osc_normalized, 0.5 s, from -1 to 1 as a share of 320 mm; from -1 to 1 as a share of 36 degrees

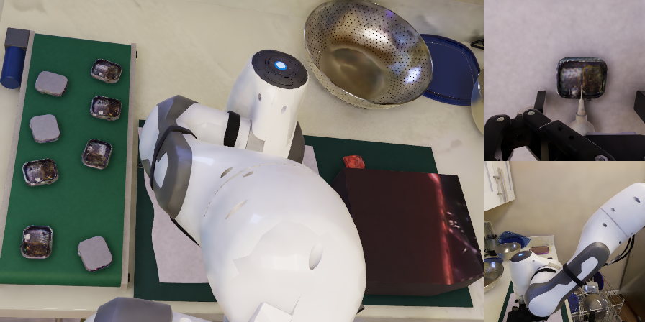R 569 -257 12, 0 1 -100, 100 -8 0, 87. Camera 145 -9 859, 49 -30 -82, -16 -96 25

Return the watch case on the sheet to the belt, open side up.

[0.001, 0.031, -0.001, 0.000, 0.000, 0.000, -1.00]
